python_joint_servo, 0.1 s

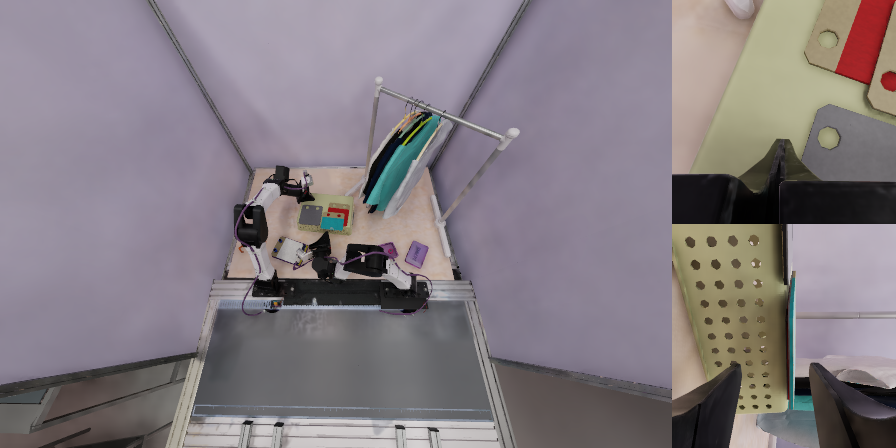R joints 80 130 54 68 69 -80, 238 66 78, 98 18 -7, 7 -4 100, 49. L joints -6 114 88 -36 55 56, 436 136 129, 19 -85 -50, -98 -22 1, 0. Camera -164 -15 962, 47 3 -88, 1 -100 -3
right.servo_j([1.394, 2.277, 0.951, 1.184, 1.210, -1.392])
right.gripper.move(0.049)
left.servo_j([-0.107, 1.983, 1.536, -0.620, 0.962, 0.970])
left.gripper.move(0.000)

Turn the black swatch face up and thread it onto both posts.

right.servo_j([1.438, 2.166, 1.124, 0.893, 1.310, -0.861])
right.gripper.move(0.050)
left.servo_j([-0.103, 1.987, 1.482, -0.548, 0.970, 0.971])
